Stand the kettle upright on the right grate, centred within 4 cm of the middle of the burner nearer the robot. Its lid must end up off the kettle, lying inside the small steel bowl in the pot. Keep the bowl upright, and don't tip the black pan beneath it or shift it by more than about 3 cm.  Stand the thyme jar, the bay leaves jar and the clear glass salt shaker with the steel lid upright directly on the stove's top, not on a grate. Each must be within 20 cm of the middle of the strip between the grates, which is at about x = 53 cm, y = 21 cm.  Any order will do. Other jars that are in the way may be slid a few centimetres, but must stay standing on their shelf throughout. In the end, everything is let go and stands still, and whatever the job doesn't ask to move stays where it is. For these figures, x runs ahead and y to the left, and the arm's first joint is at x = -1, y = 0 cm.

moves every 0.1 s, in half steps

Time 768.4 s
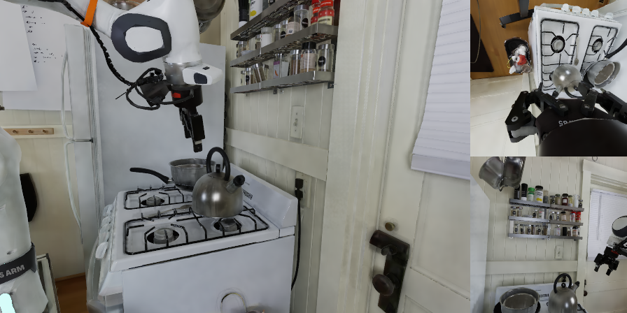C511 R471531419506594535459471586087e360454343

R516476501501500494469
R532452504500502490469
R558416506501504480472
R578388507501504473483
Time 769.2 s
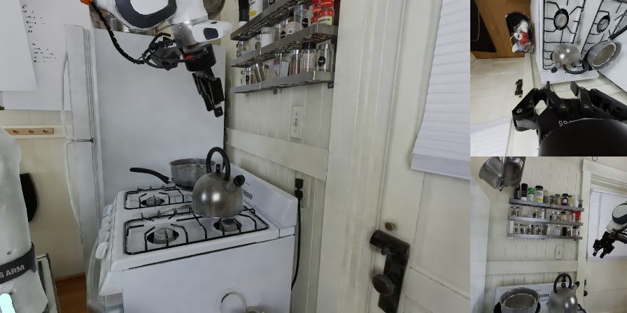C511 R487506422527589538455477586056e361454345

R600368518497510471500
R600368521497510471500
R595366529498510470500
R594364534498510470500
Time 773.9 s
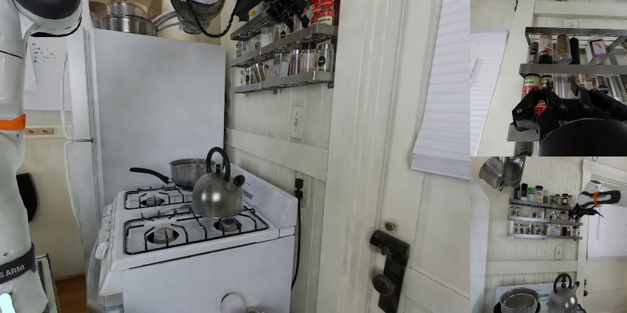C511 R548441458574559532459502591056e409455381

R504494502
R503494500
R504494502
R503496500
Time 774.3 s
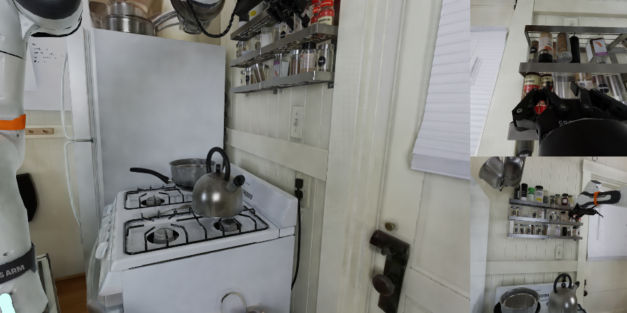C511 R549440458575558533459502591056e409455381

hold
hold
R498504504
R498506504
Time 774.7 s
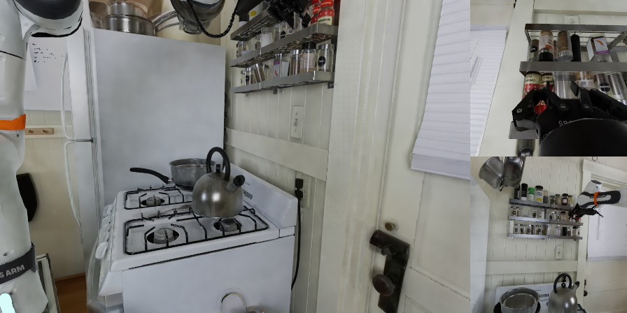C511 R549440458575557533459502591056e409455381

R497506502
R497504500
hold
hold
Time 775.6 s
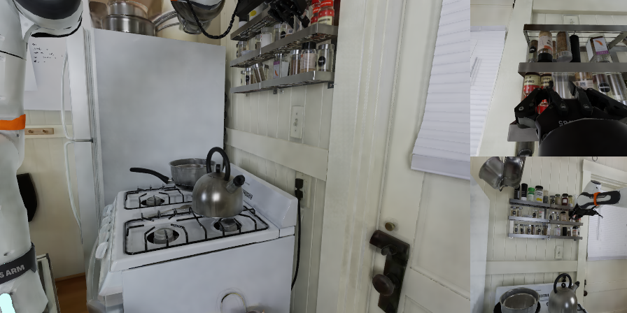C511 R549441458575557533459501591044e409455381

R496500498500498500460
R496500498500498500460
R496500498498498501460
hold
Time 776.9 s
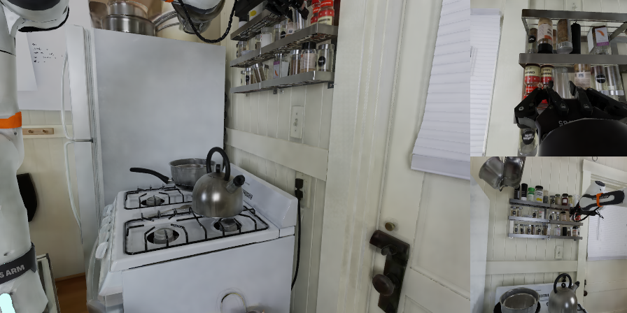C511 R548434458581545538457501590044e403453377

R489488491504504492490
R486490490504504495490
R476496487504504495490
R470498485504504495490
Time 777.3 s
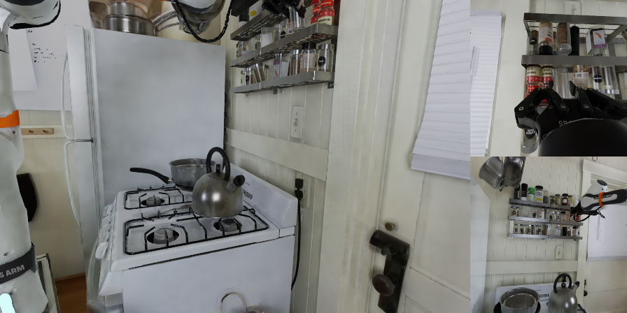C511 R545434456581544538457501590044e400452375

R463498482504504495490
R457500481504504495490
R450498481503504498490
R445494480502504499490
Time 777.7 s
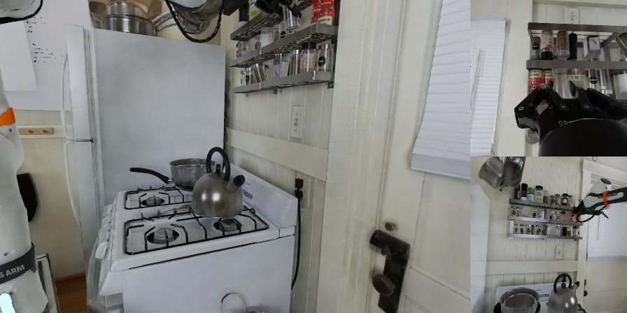C511 R539435452581544538457502590044e393450371

R432500486
R422508489501506502490
R414538523501512504490
R407564555499516506490
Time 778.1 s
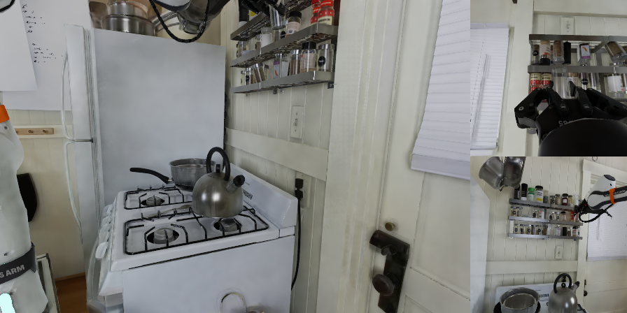C511 R528436452582545536459502591044e385449367

R405584581500520507490
R411592589500520507490
R417590587502522506490
R422584581501524504490
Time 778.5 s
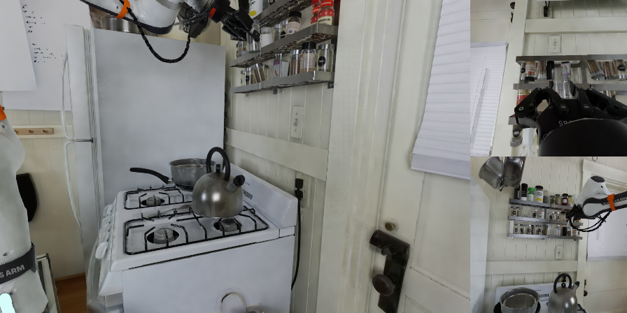C511 R512452467581551529465502594044e379449367

R423580578501524504490
R426578579502524503490
R425580574502522503490
R428582572504522502490
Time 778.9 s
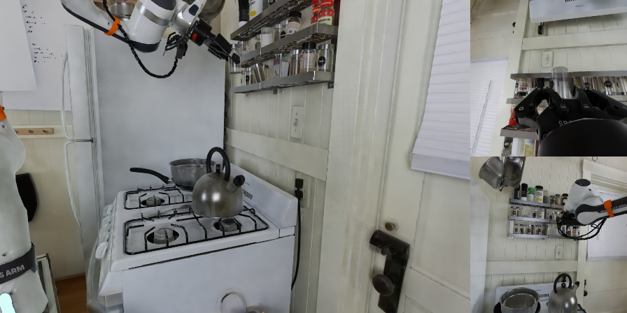C511 R497466478581555520474503597044e376449370

R432588567504520502490
R434594566506520501490
R436600559506516501490
R437606556507516500490
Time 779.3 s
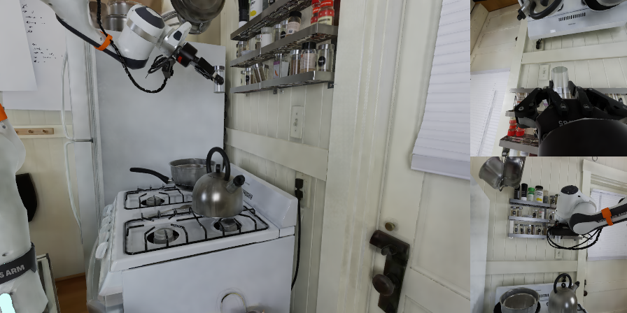C511 R484483486581558513482504598044e375449372

R435610547506514498490
R435612543506512498490
R434616534506510498490
R435618528508508497490
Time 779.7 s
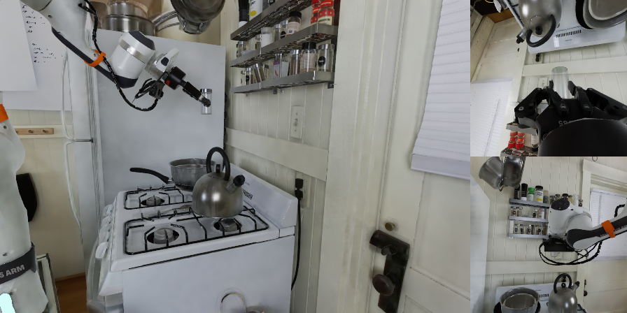C511 R472503490580559508486504599044e375450374

R436618520508506497490
R435620516509506496490
R434622514509504496490
R434622517509504496490
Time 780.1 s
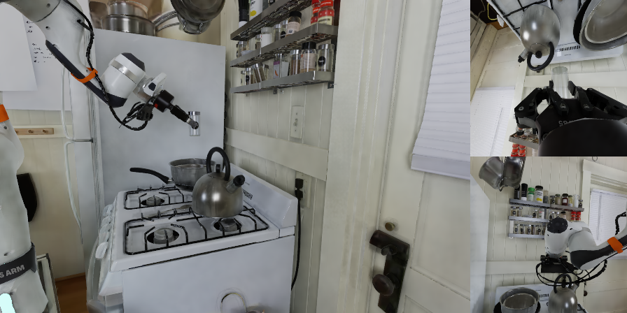C511 R461524489581559506489505599044e374450376

R432622518509502496490
R432624521509502496490
R431624524509502496490
R429626525510504498490
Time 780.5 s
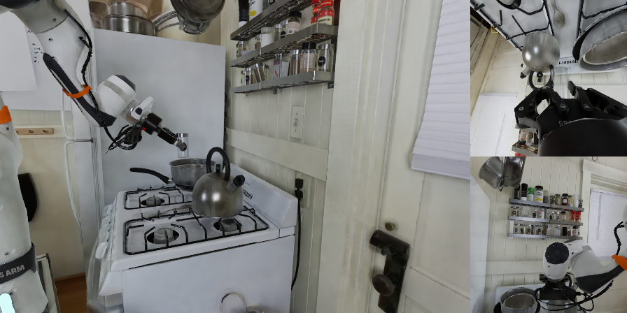C511 R451544487582558505490505599044e377450379

R432626528510504498490
R437626532510502500490
R452618536510502500490
R466610538511500502490
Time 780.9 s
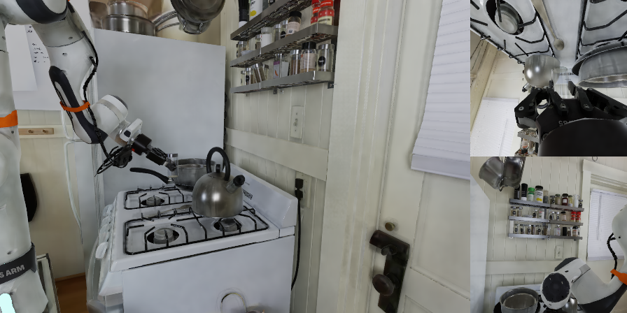C511 R442563485582557504491506599044e386452387

R483602541511500502490
R493598542511500502490
R497584541513502501490
R498570543513502501490
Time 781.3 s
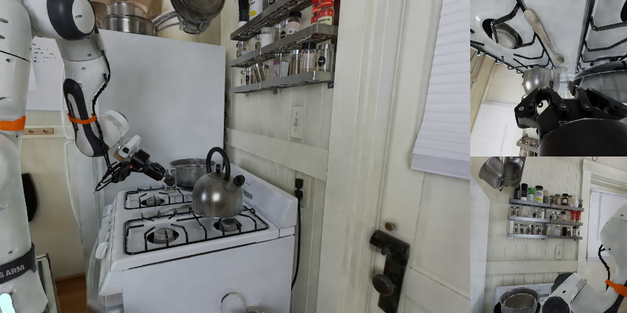C511 R440577484582557504491506599044e395456395

R498558546513502501490
R499550547513500501490
R499548547513500501490
R500548546510500500490
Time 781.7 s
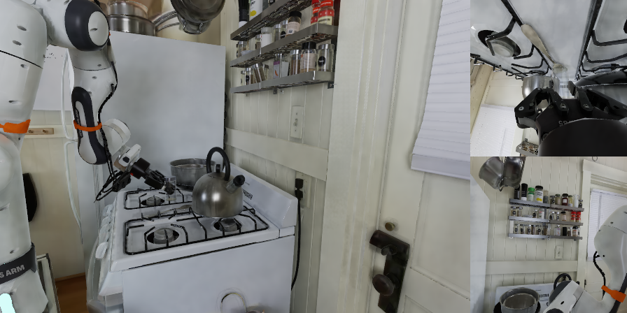C511 R440584485582557504491506599044e400459400

R499542544510502500490
R499538544510502500490
R498532546513502501490
R499528544513500501490
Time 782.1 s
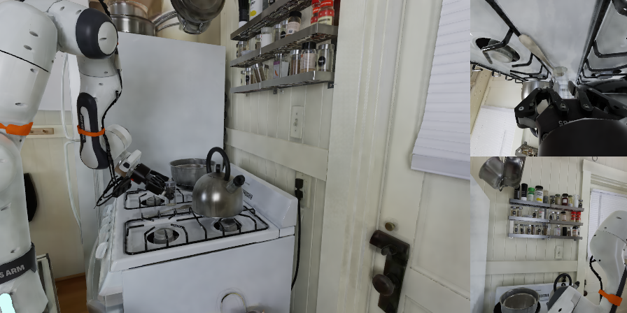C511 R440590485582557503492506599044e403462403

R499526544513500501490
R501526543512500499490
R501520543512500499490
R500514542512500499490
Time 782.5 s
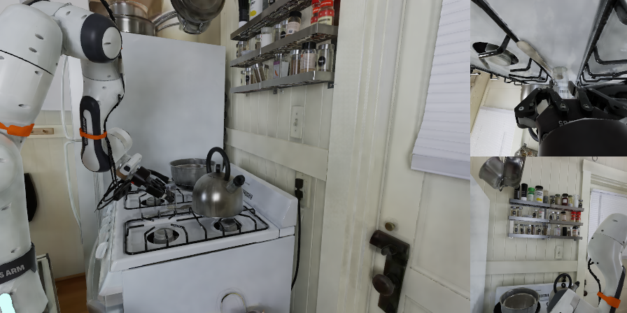C511 R440592485582558504491506599044e404463405

R500508542512502499490
R500506542512502499490
R500504542512502499490
R499504540513500501490
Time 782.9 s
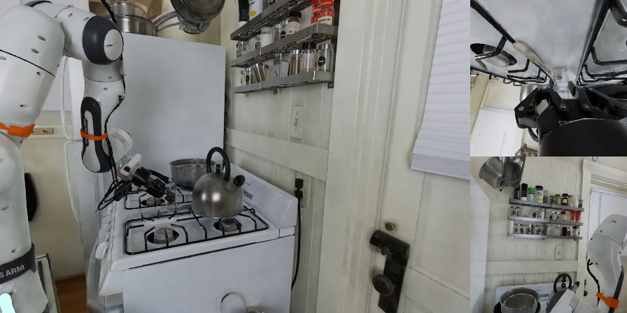C511 R440593487582557504492505600044e405464406

R500506534510500500490
R499506523506500501490
R501506512
R501502504
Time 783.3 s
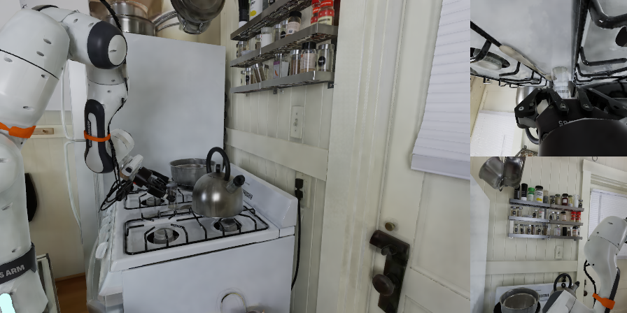C511 R440593490582557506492501600044e406466408

hold
R498498497
R498498497
R498498497
R499498496
R499498496
R499498496
R499498496
R499498496
R499498496
R499498496
R499498496
R499498496
R499498496500500500532
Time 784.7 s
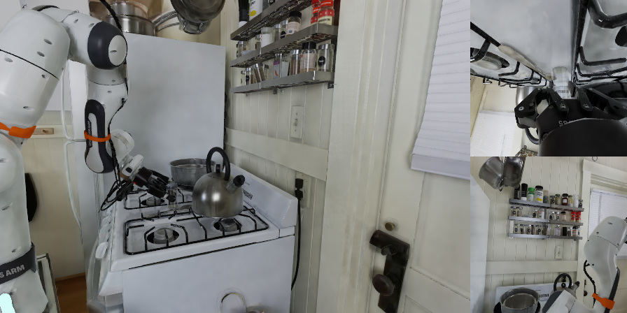C511 R440593490582557506492501600044e406466408

R499498498500500500532
R499498498500500500532
R498498501500500500524
R498498501501500502514
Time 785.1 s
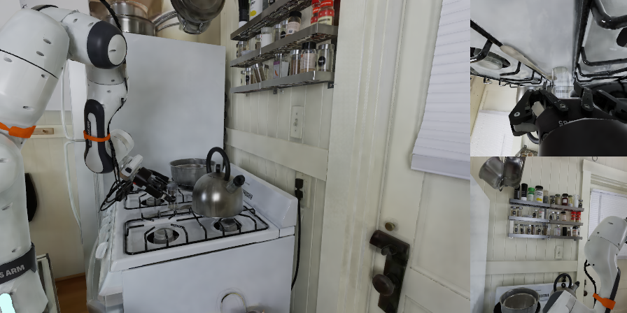C511 R440593490582557506492502600074e406466408

R500500503501500502505
hold
hold
hold
hold
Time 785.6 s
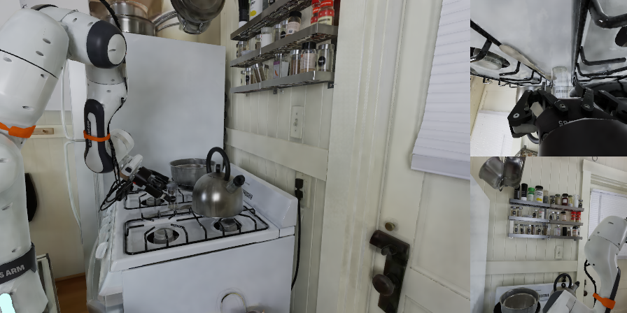C511 R440593490582557507491501600076e405465407

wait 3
R483488497
R465474495
R451456495
R442440494
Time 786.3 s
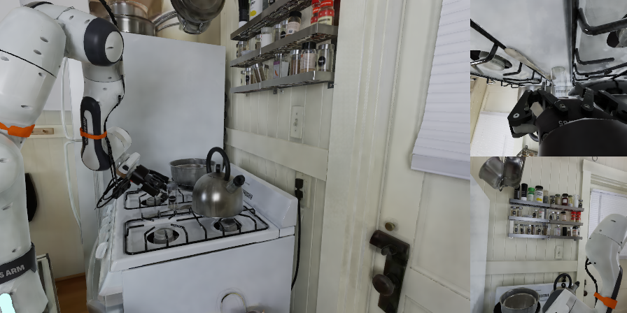C511 R436591490581559506493500600076e403464406

R457406494
R475376493497498495500
R496350491497496495500
R509334489497496495500
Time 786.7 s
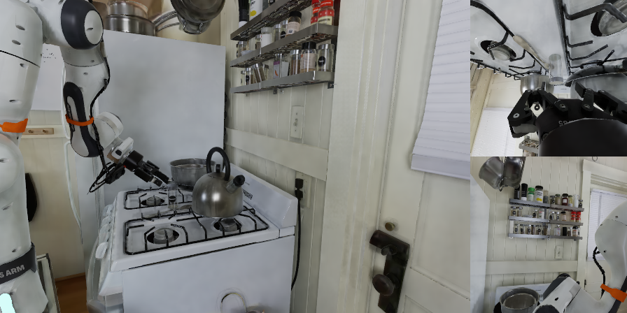C511 R432575491581558506493499600076e393457397

R531332478497492495500
R550336467495490496500
R572350457495488496500
R589360450495486496500
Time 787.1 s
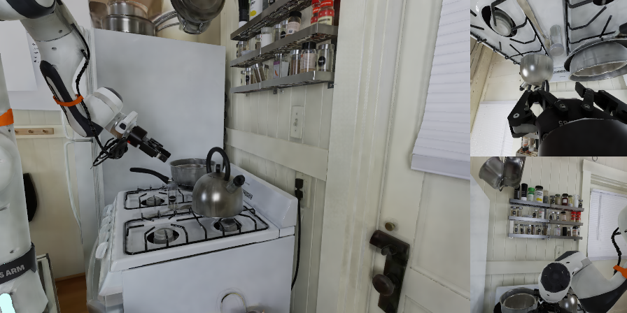C511 R439552489581558509489499599076e379451381

R597368447495486496500
R599372446495484496500
R596376445495484496500
R594378449493484497500
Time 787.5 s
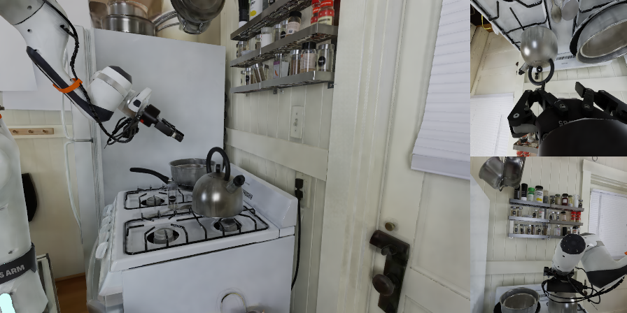C511 R454531483580557515483498598076e368450368

R592380450493484497500
R593384452494484499500
R594386457494486499500
R595386458493486500500
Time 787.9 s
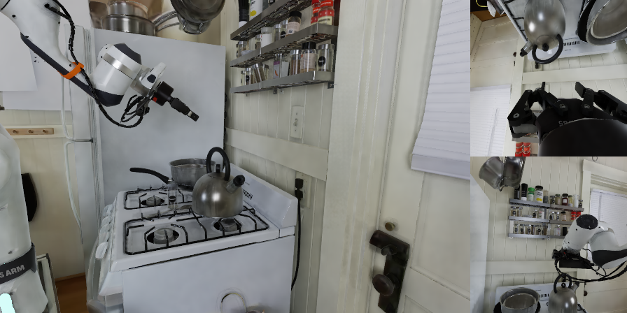C511 R468512476580557521476497597076e364451360

R597386464492486499500
R600386469492484499500
R603388472492484499500
R604390474491484501500
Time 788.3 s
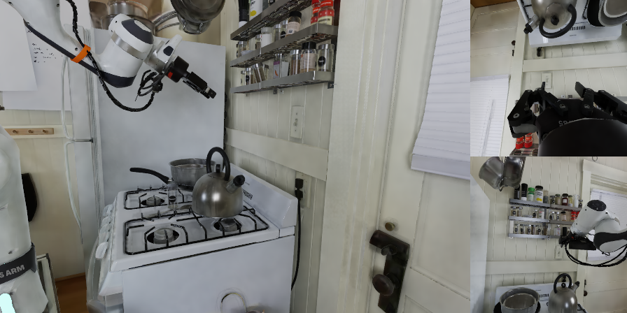C511 R483493469579555526470498595076e365451356

R607396475491484501500
R611400477491486501500
R619412478490486502500
R626420481490488502500
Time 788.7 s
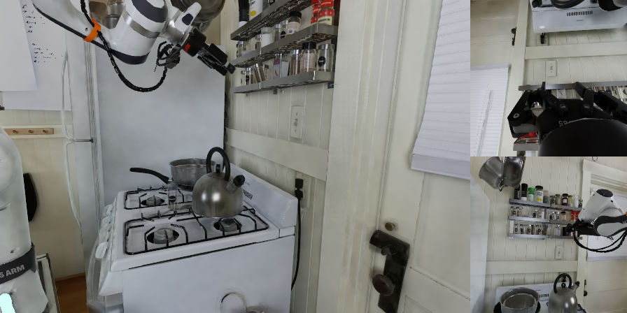C511 R497475461578555531465497594076e369450354

R634428480490488502500
R639432479490490502500
R638436482490490502500
R636440486490492502500
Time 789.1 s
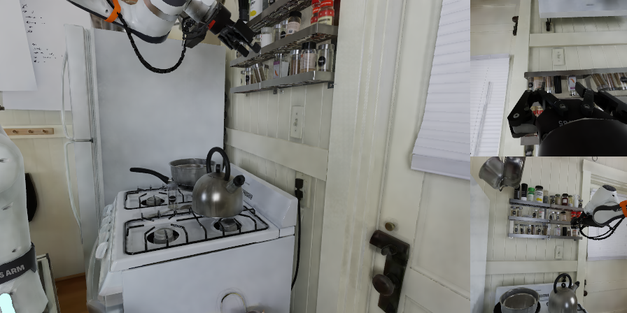C511 R515462452576554534461496592076e377449356

R621450506488492504500
R605458525488494504500
R587468542486496505500
R578474553486496505500
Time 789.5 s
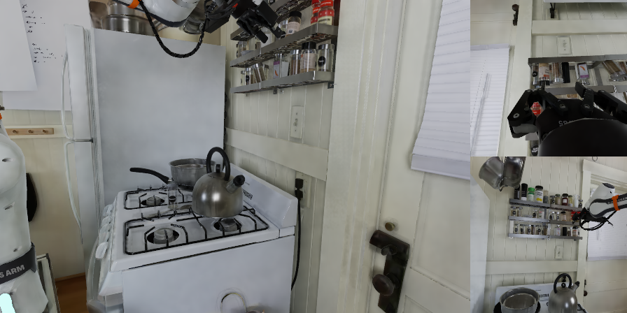C511 R528452451576554536460496591076e386449362

R558490548488498504500
R542504539488498504500
R526516531488498504500
R516520523486498505500
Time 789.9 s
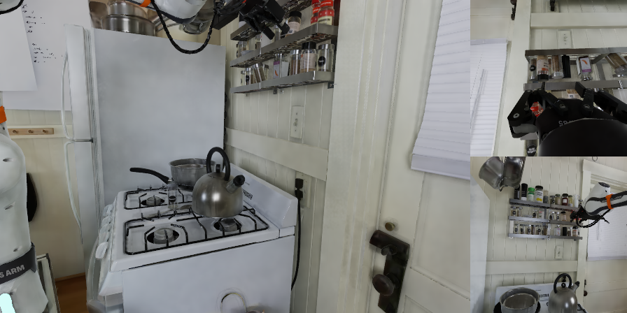C511 R533449454577554535460497591076e391449367

R513522518487498506500
R511522516489498505500
R511518516491498504500
R509514513494498502500
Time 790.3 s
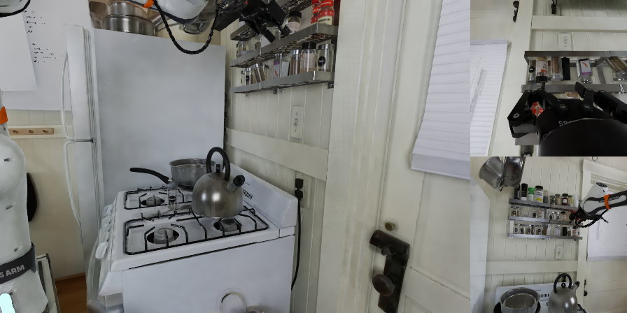C511 R534451456575557534459500591076e392450369

R507508507
hold
hold
R497496495
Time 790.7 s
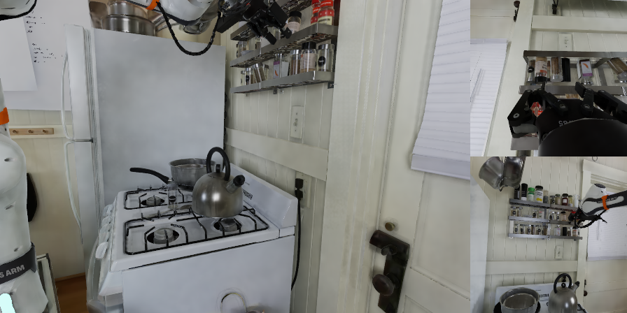C511 R535452457575557533459501591076e394450370

R495498496
R494500499
R494502499
R494502499
R494502499
R494502499
R494502499
R496502498
R496502498
R496504498
R496504498
R497504500
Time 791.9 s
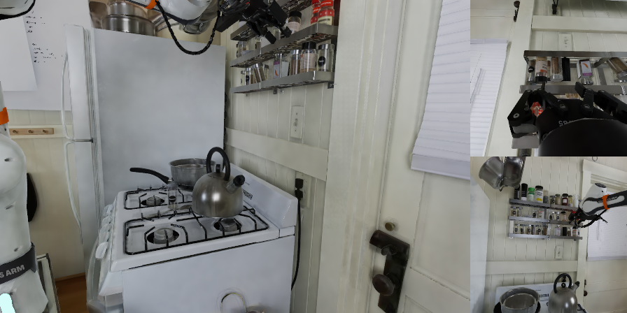C511 R534452456575557533459501591076e393450370

hold
hold
hold
hold
hold
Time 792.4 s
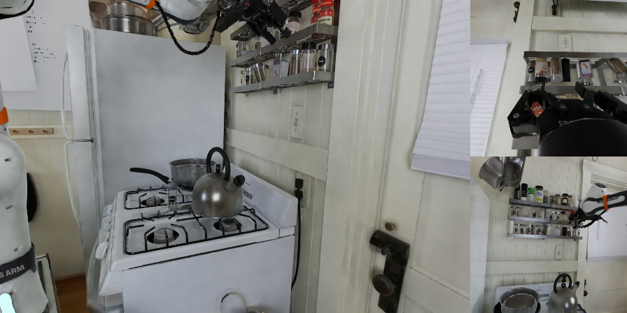C511 R534452456575557533459501591076e393450370

R511518505500500500477
R518538509500500500477
R529556514500502500480
R539566517502502499491
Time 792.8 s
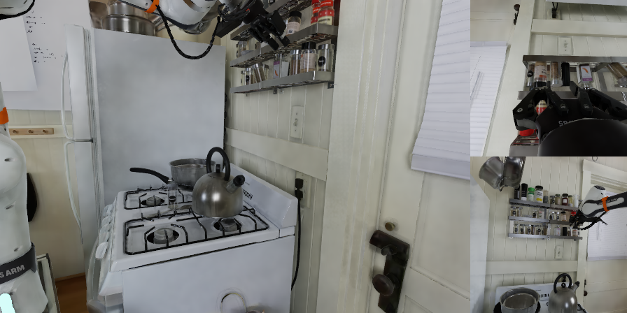C511 R535457457574559533458502591053e393450370

R546564517
R552558515503504498500
R552544512505504497500
R551532513505504497500
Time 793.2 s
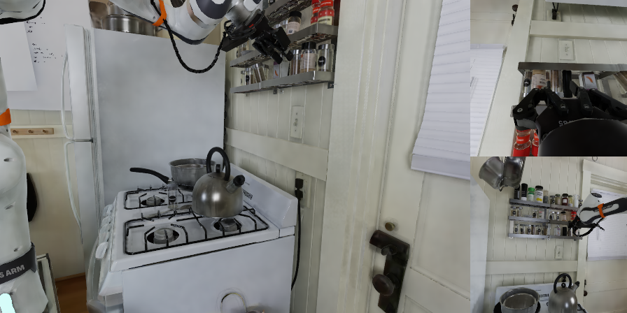C511 R539467459574559533458502591053e396451373

R551524513505504497500
R552520515505504497500
R553518517
R556516517
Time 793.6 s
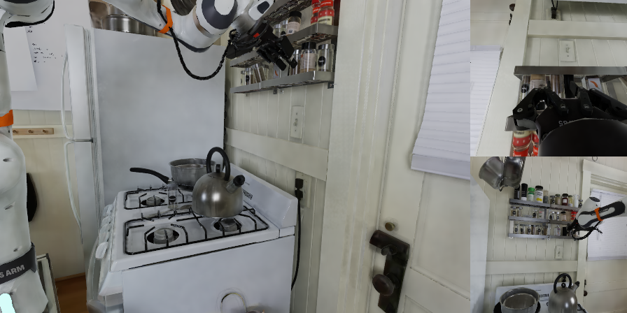C511 R543471461574559533458500591053e399451375

R551506513
R543498509
R535492508
R529488504
